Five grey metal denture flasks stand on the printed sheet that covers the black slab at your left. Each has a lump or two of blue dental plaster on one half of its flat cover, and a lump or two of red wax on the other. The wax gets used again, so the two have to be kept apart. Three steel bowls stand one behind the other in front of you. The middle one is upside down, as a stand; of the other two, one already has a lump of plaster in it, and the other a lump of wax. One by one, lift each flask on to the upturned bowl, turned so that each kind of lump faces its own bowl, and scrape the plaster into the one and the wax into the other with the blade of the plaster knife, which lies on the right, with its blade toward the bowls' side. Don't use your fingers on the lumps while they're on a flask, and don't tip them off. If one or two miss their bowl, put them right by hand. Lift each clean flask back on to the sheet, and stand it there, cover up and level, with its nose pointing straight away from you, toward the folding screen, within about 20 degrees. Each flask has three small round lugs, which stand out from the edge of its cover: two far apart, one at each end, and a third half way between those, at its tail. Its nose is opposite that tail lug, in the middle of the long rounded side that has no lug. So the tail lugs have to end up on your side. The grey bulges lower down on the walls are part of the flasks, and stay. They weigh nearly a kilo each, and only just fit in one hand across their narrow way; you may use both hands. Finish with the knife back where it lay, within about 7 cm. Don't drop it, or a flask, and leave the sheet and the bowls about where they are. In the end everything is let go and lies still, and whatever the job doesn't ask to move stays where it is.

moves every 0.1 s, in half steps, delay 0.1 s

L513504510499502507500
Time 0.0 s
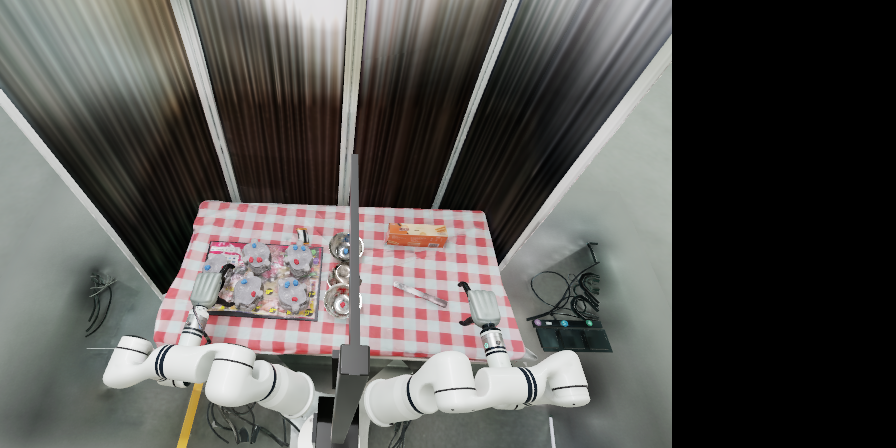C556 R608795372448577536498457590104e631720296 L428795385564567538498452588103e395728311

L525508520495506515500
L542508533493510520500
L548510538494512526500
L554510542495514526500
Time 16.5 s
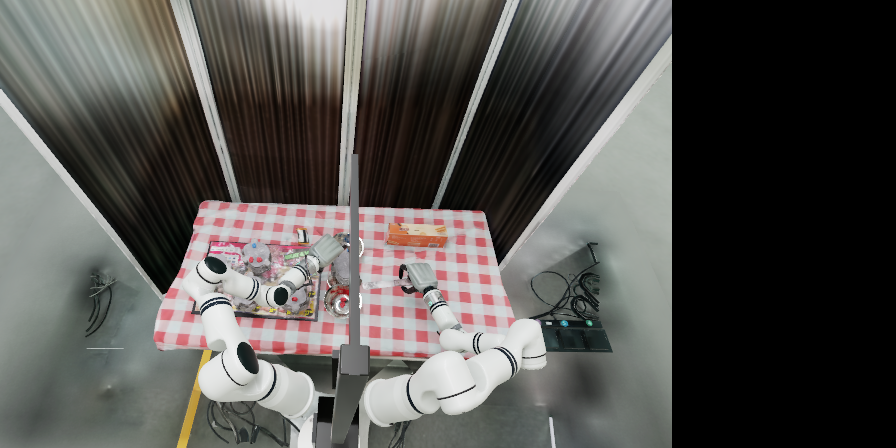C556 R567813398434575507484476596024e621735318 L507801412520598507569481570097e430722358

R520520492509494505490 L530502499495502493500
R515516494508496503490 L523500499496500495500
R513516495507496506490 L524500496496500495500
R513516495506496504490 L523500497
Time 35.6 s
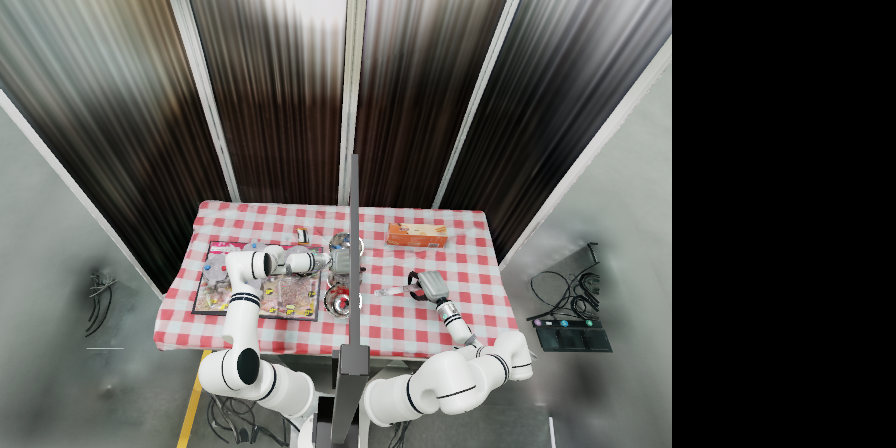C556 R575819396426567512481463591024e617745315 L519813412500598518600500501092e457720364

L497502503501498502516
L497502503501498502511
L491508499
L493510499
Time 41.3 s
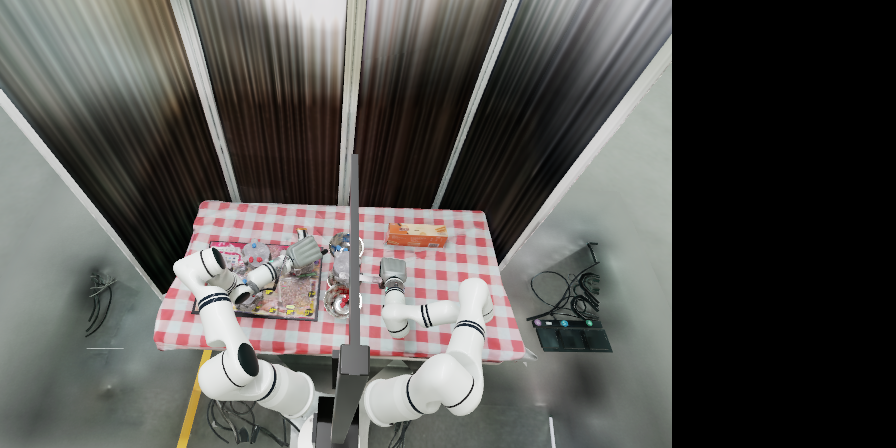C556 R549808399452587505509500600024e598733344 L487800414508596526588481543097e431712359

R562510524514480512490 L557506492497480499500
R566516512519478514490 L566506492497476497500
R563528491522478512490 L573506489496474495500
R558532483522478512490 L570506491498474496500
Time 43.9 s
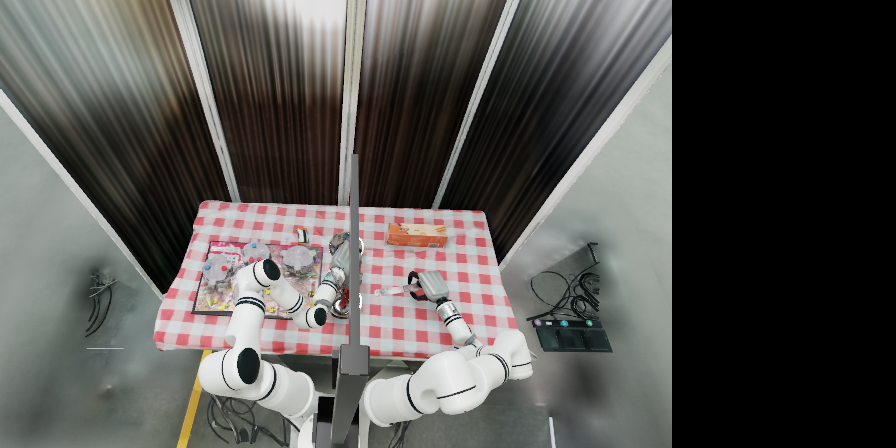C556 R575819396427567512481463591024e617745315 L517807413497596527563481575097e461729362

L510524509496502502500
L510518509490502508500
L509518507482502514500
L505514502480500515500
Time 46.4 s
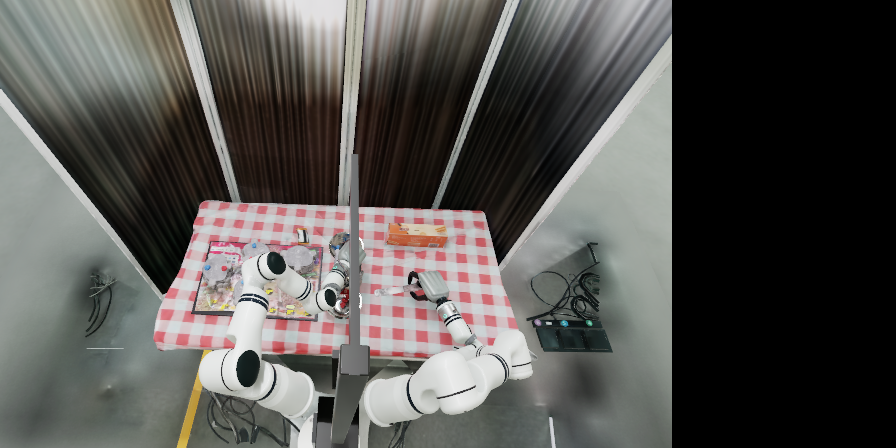C556 R575819396427567512481463591024e617745315 L519810415485598511565501576093e465721363

hold
hold
hold
L488496492500506500490
L475490487500512500490
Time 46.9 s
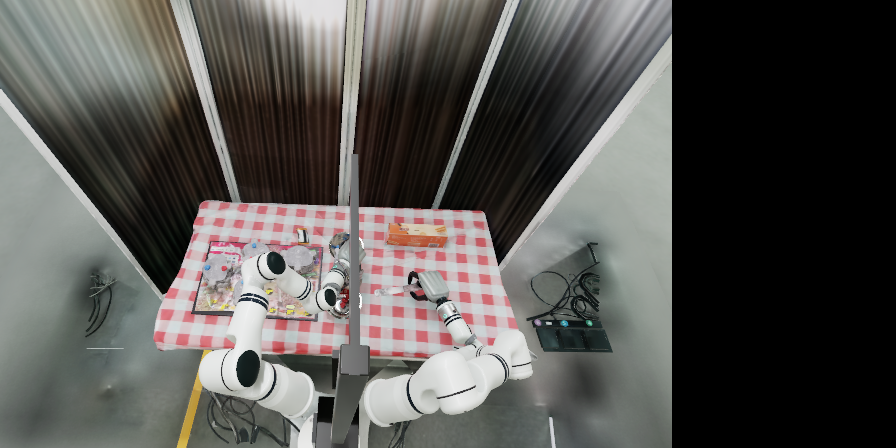C556 R575819396427567512481463591024e617745315 L519809415486598512565500576093e464720363

L453484480500518500490
L443480476500524500490
L437482472498526501490
L435484473499526503490
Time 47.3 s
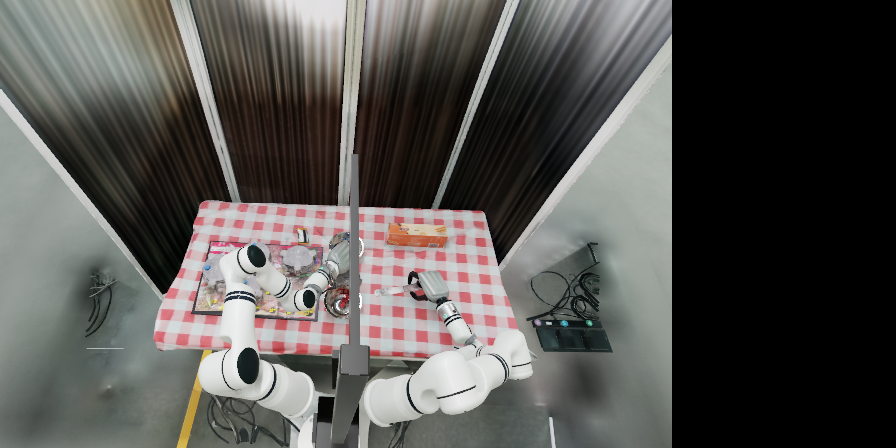C556 R575819396427567512481463591024e617745315 L511805410488598514576500565093e451715364

L435488473501528502490
L434492471500528500490
L431496470499528503490
L431498470499530503490
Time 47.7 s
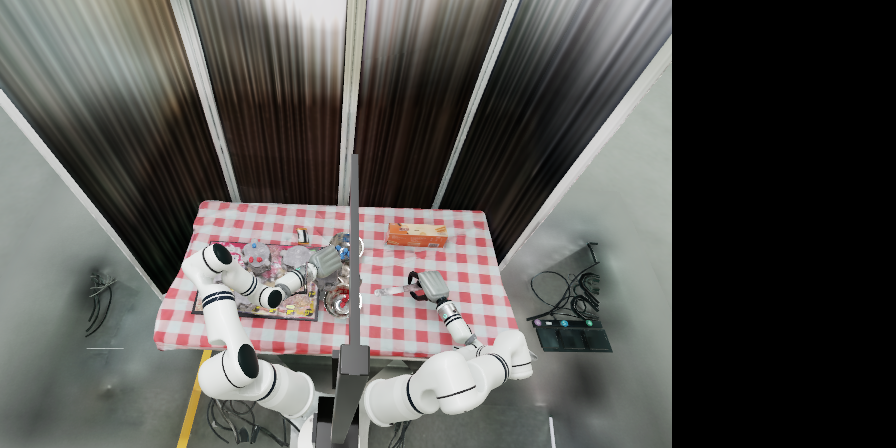C556 R575819396427567512481463591024e617745315 L500802405492598517586499550093e434710361

L432500472499530503490
L429502475502528504490
L431502474503530503490
L433504474503530501490
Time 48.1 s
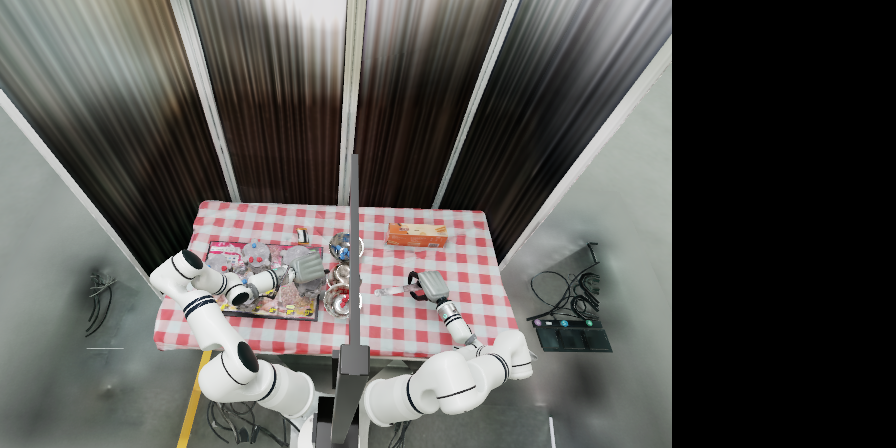C556 R575819396427567512481463591024e617745315 L486802398495598517596500528093e420706353

L441516477503528501490
L448530478503524501490
L469548483500514500490
L487554490497506497490
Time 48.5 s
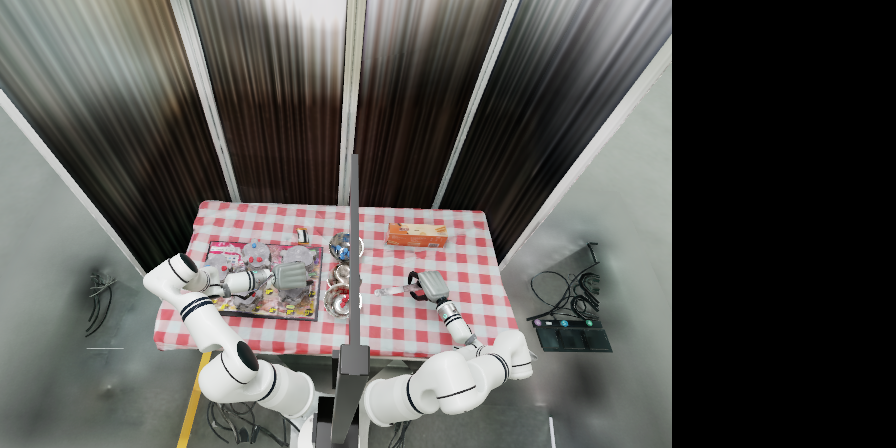C556 R575819396427567512481463591024e617745315 L474807394497598520600502509093e417707351

L500538494
L503530497
L504528498
L502530499
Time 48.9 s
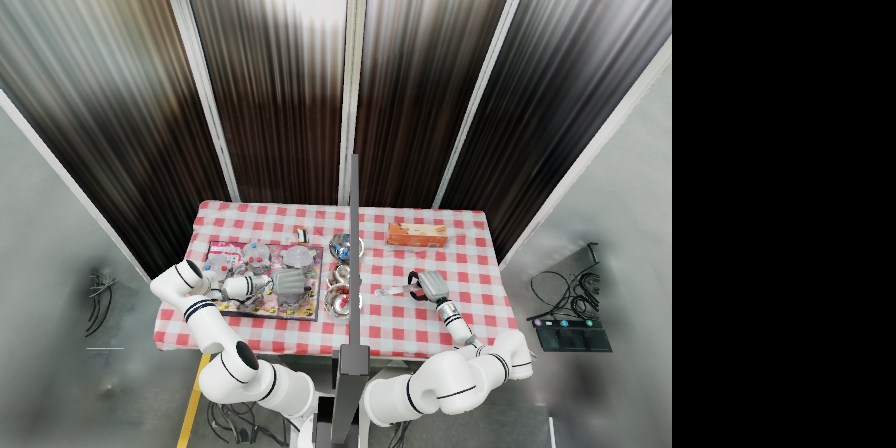C556 R575819396427567512481463591024e617745315 L473814393498598519600501506093e418715352

L502524499
L502514499
L504510498
L504512498
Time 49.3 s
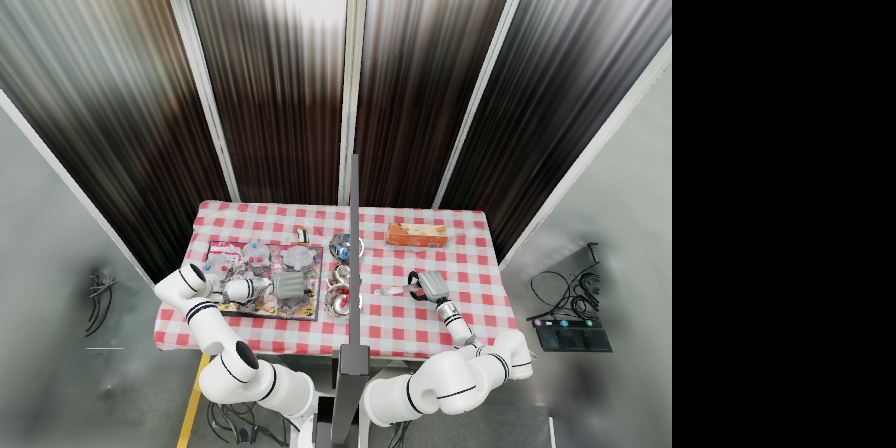C556 R575819396427567512481463591024e617745315 L473819393498598519600501506093e419720352

L502514499
L502508499
L502508499
L502510499
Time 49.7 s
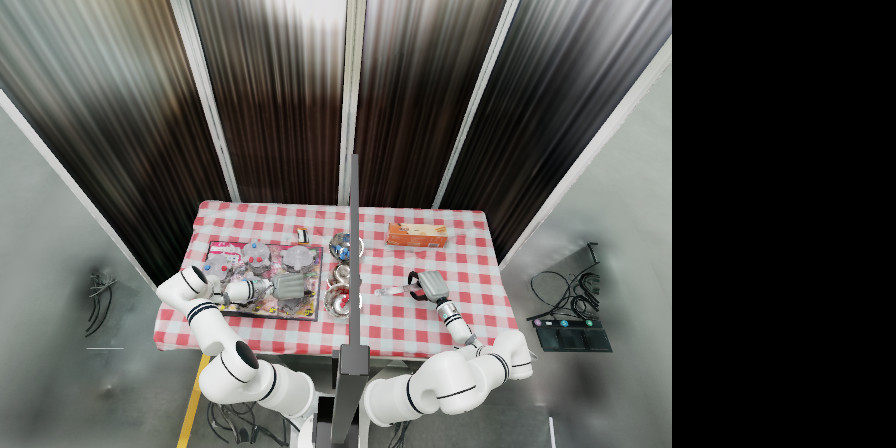C556 R575819396427567512481463591024e617745315 L473821393498598519600501506093e419722352

L502508499
hold
L502502499499496498515
L502500499499496498515
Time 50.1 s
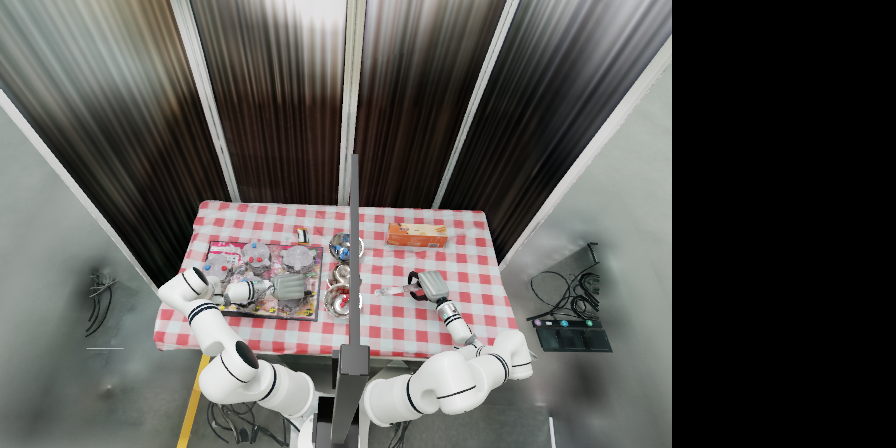C556 R575819396427567512481463591024e617745315 L473822393498598520600501506093e419724351

L502500499497496499510
L499504498
L497504499
L497504499
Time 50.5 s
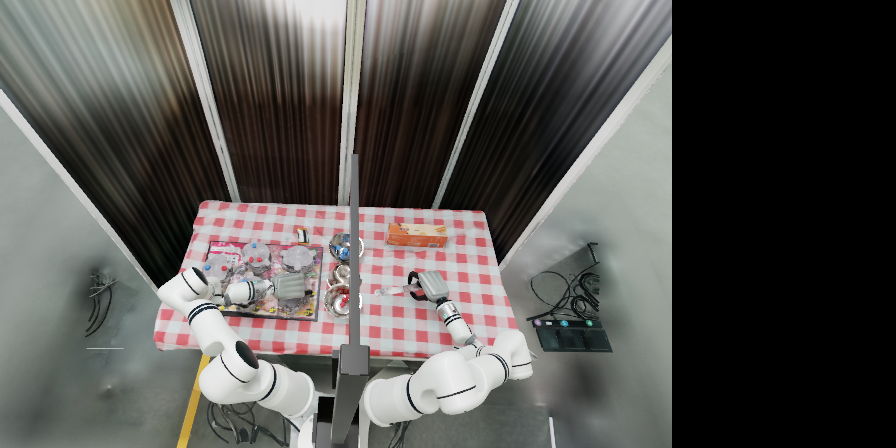C556 R575819396427567512481463591024e617745315 L473822393499598519600500507097e419724351

L497504499
L499504498
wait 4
L500486500
L500472500
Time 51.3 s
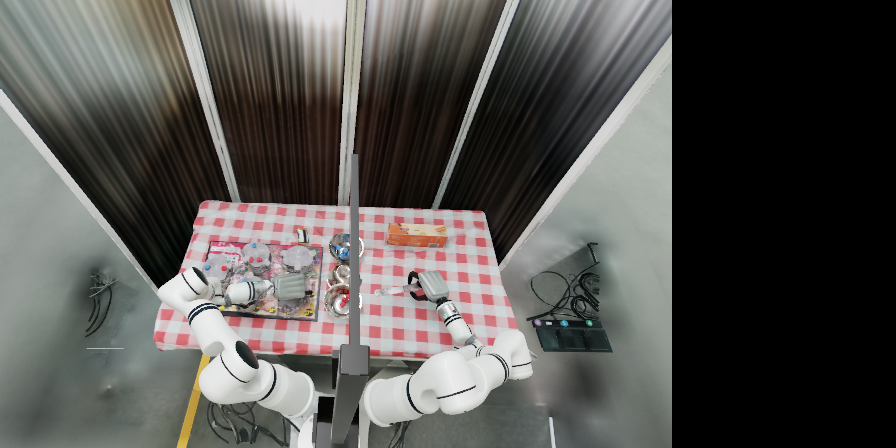C556 R575819396427567512481463591024e617745315 L473822393498598518600500507097e419723351

L499454503
L498444505
L498454505501486497500
L499468503499472498500
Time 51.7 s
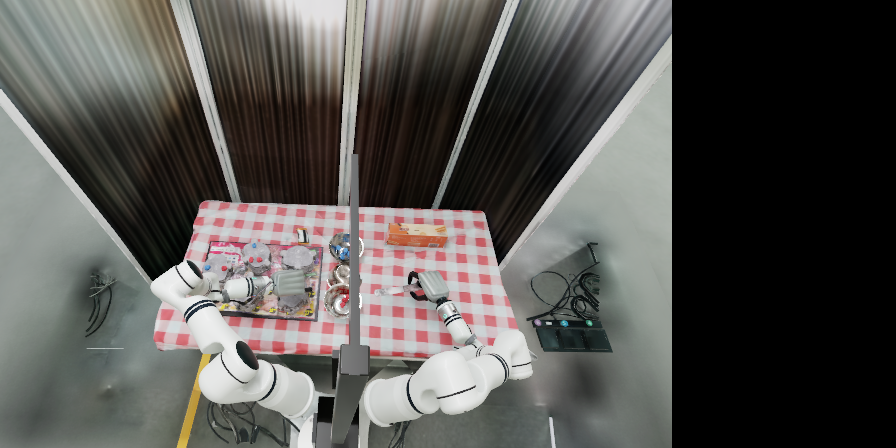C556 R575819396427567512481463591024e617745315 L474814393498598519600500509097e417715351

L498486496497464497500
L497492499496462495500
L496498495495460493500
L498498496495460493500
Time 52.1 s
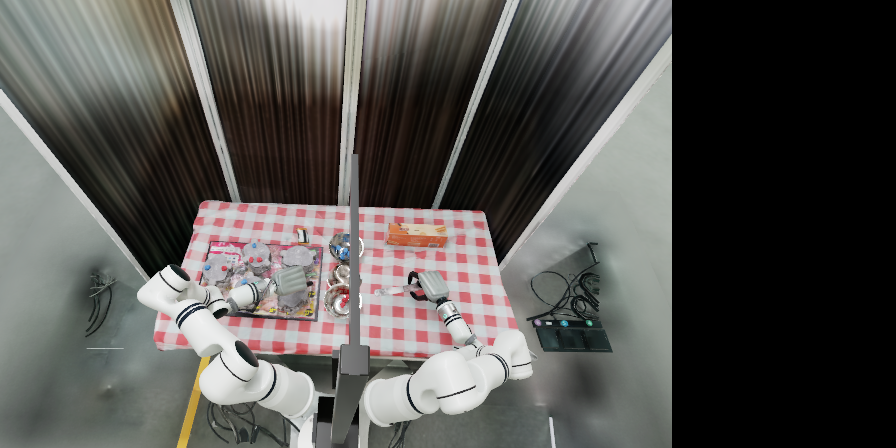C556 R575819396427567512481463591024e617745315 L474810393496598518595498532097e411713346

L500500496494460492500
L502500495494462492500
L502500495496460491500
L503500497497460493500
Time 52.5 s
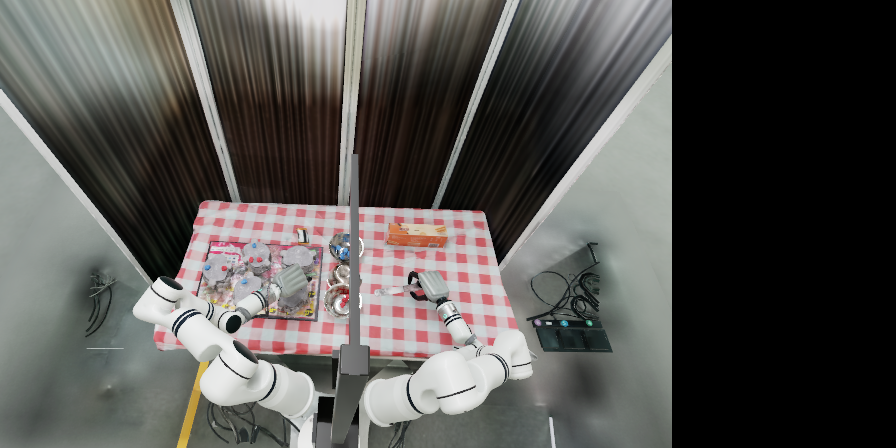C556 R575819396427567512481463591024e617745315 L473810392494599516583496556097e408720342

L503502497497460493500
L501500497499460492500
L501500497499460492500
L501500497501462491500
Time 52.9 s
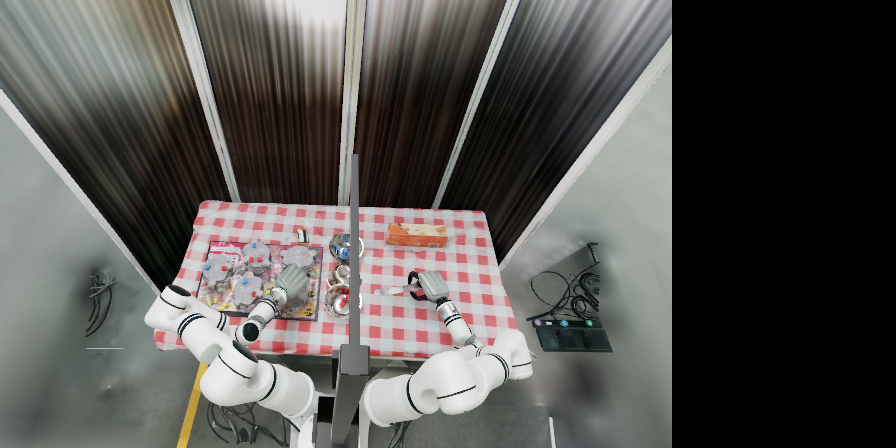C556 R575819396427567512481463591024e617745315 L474810392494599513565494576097e411730341

L501500497501462493500
L498502496500460494500
L501500497501460493500
L501500497501462493500
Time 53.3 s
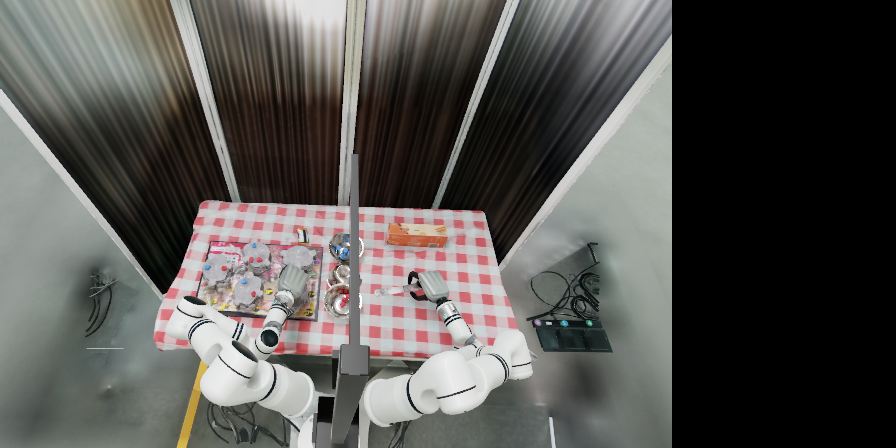C556 R575819396427567512481463591024e617745315 L474810391494599513542491590097e418744340

L501502497502462495500
L501500497502460495500
L500500496502460495500
L499500498503462497500
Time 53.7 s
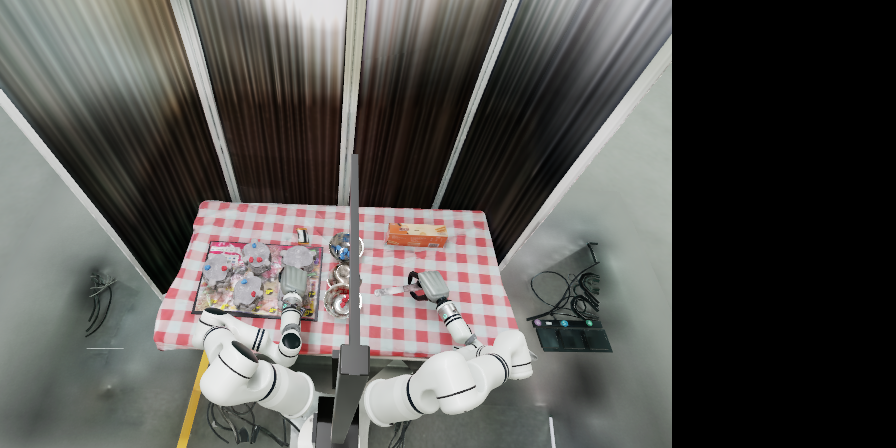C556 R575819396427567512481463591024e617745315 L474811390495599513515488598097e430756338

L501502497503462497500
L500500496505462496500
L500500496505462496500e572516502
L501500497505462496500e580486536
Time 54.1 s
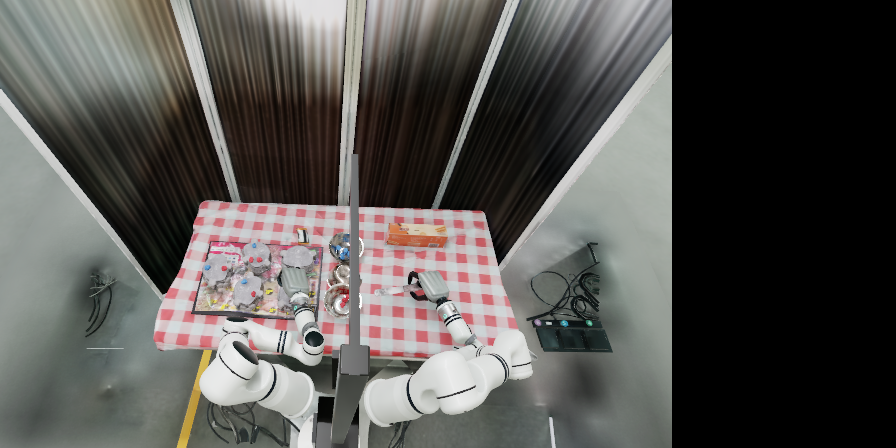C556 R575819396427567512481463591024e617745315 L474811390494599514488485598097e444762337

L498500496504462498500
L497496497503462501500
L497496497503462501500
L498498496503464501500
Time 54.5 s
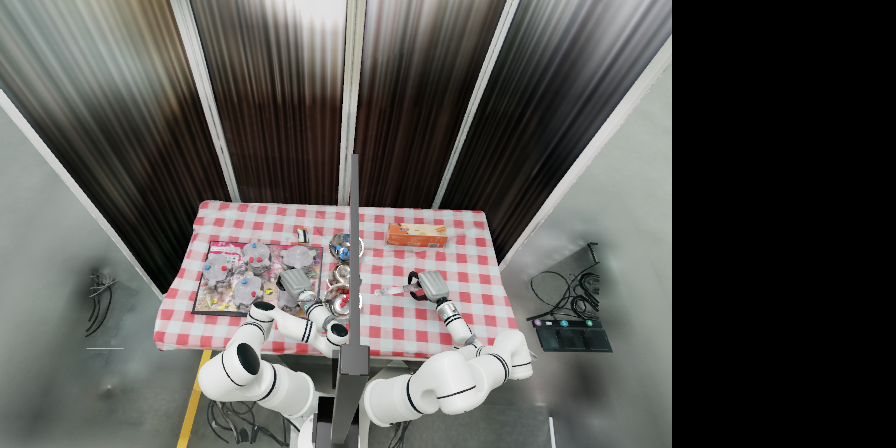C556 R575819396427567512481463591024e617745315 L475811390493599515461483591097e461757345

L498498496503464501500
L498498496503464501500
L502498499503478501500
L502498499501494502500e520486502
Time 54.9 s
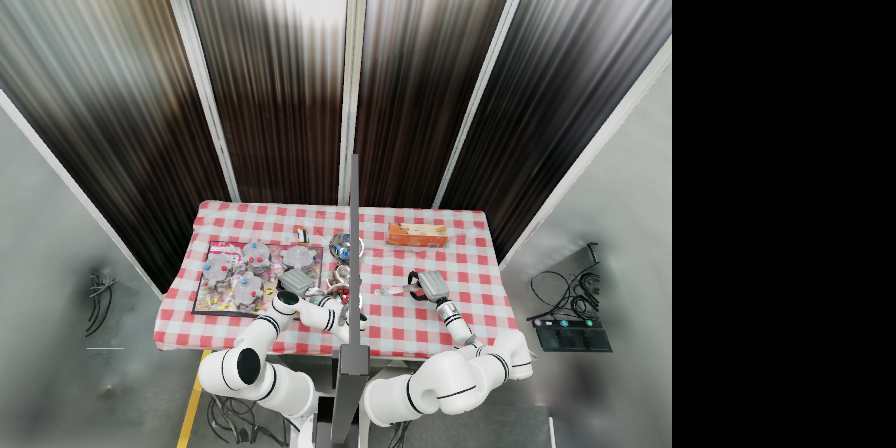C556 R575819396427567512481463591024e617745315 L474811389489598515440481578097e475749348

hold
hold
hold
hold
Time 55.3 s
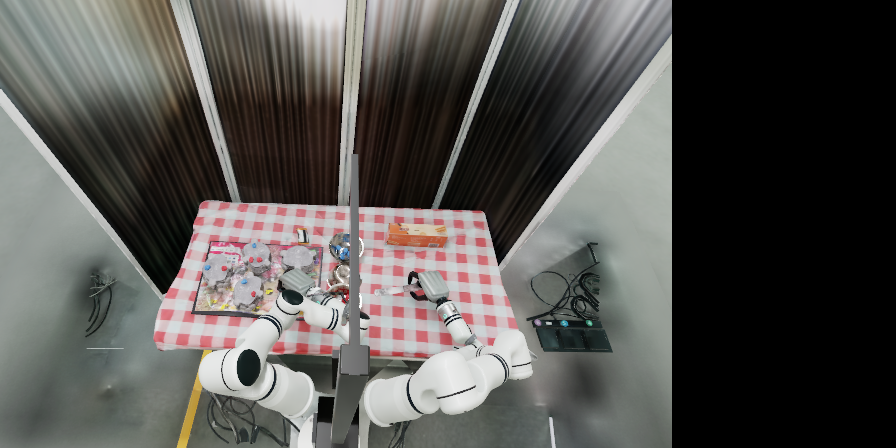C556 R575819396427567512481463591024e617745315 L474811389488598515440481577097e477748348

L499512503500502500500
L497526503500504500500
L496534502500508500500
L496534500500508500500
L493528505497506499500
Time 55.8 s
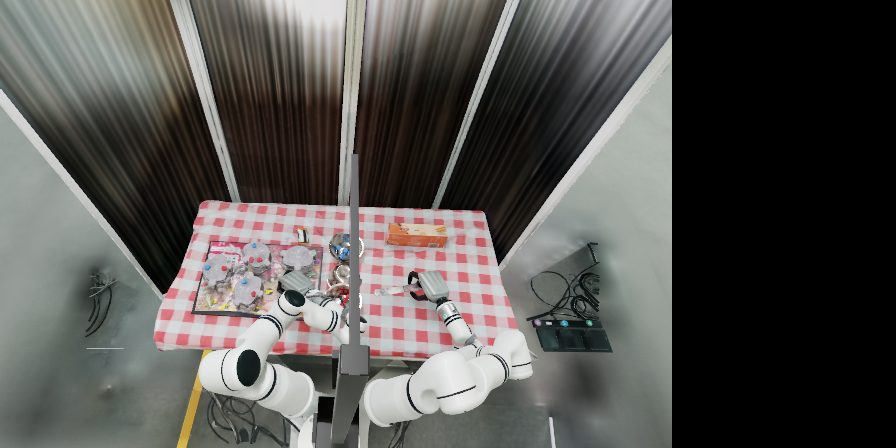C556 R575819396427567512481463591024e617745315 L474816389489598516442481579097e478747348

L489520511
L488516514489500494500e488476522
L491516510480500489500e477462533
L496512506481500486500
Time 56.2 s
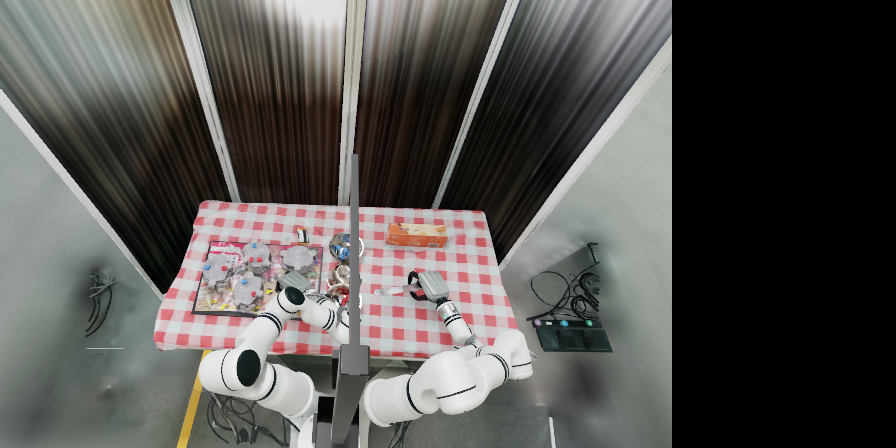C556 R575819396427567512481463591024e617745315 L473821391493599510443488581097e476745351

L497516499481500486500
L498510496488500492500
hold
Le507492501
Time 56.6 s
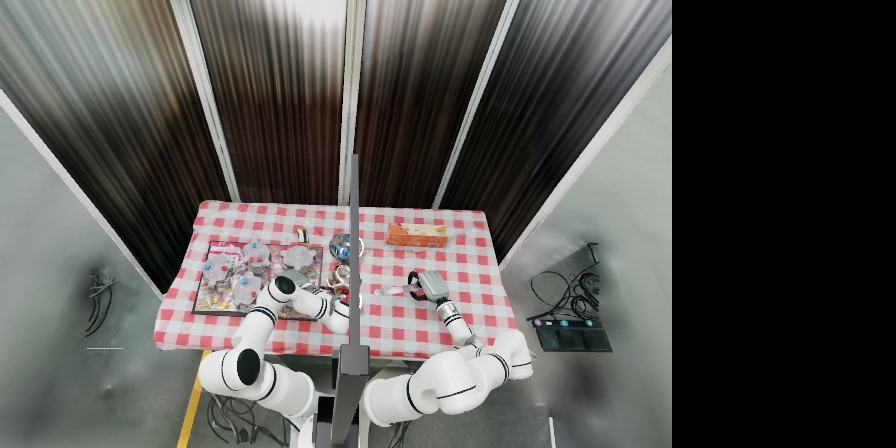C556 R575819396427567512481463591024e617745315 L472822392500600501443499582097e471741355

L499502498498498501469e507492501
L500500500500500500469
L500500500500500500480
L500500500500500500480
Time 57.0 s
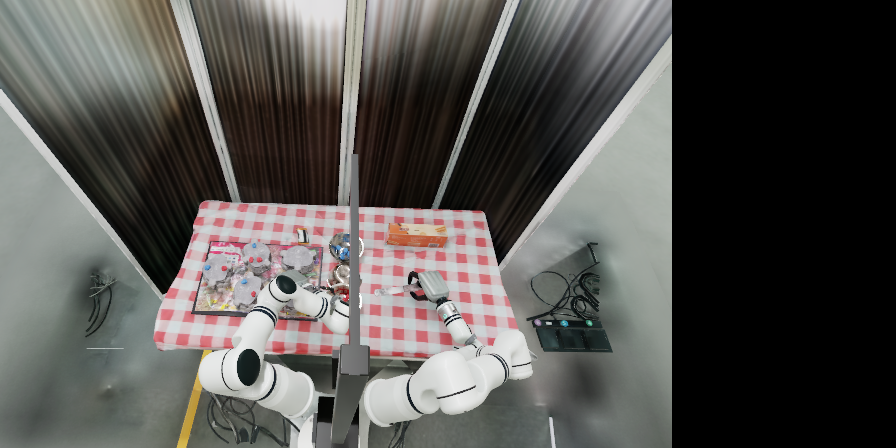C556 R575819396427567512481463591024e617745315 L472823391500600500443500582094e472740355

L500500500500500500480
L500496500
L500492500
L500484500
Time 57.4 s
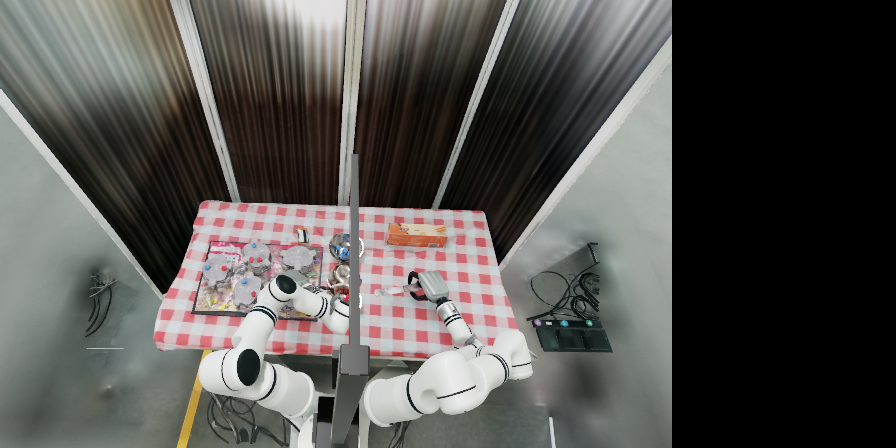C556 R575819396427567512481463591024e617745315 L472823391500600500443500582094e472740355

L499476503
L496478506
L493484509e506486504
L494490507e508488503
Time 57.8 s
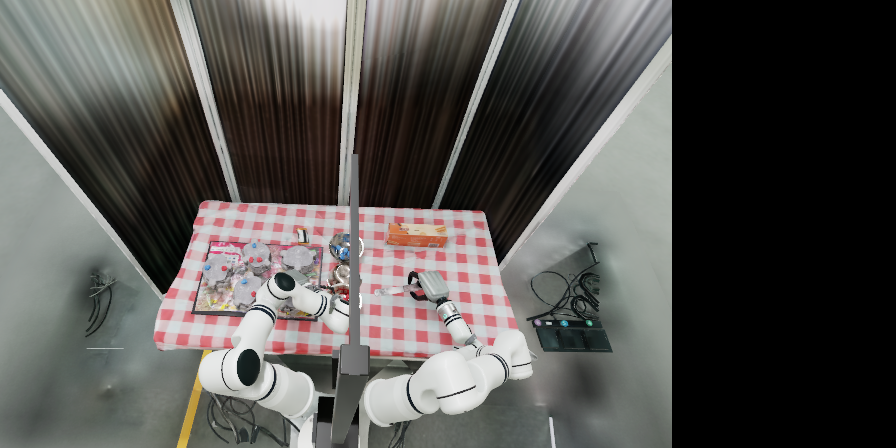C556 R575819396427567512481463591024e617745315 L473821390501600499443502582094e471738356

L494490507
L495490509
L494490507
L496492506
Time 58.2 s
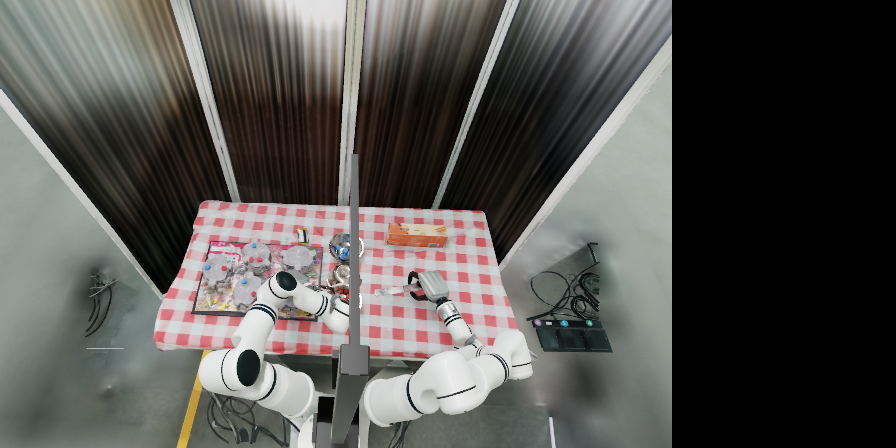C556 R575819396427567512481463591024e617745315 L473821391501600499443502582094e472737357

L497494503
L499496503
hold
hold
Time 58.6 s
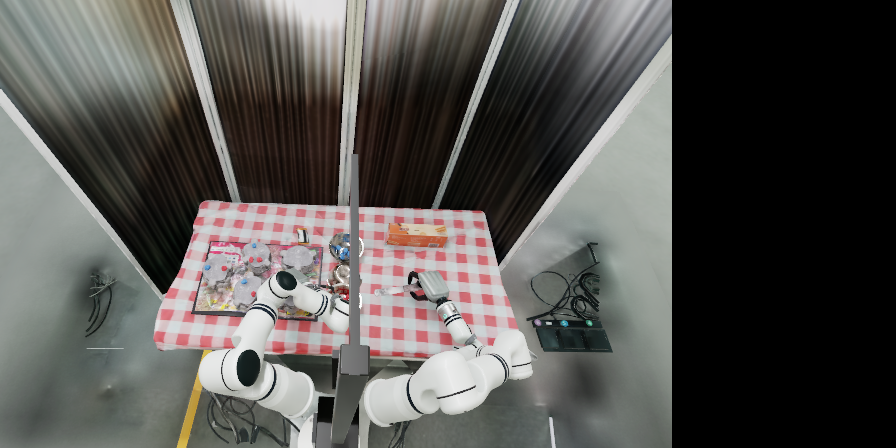C556 R575819396427567512481463591024e617745315 L472820391501600500443501582094e472737357

hold
L500500500500514500490
L500500500500530500490
L497502499498536501490
L497502499498536501490
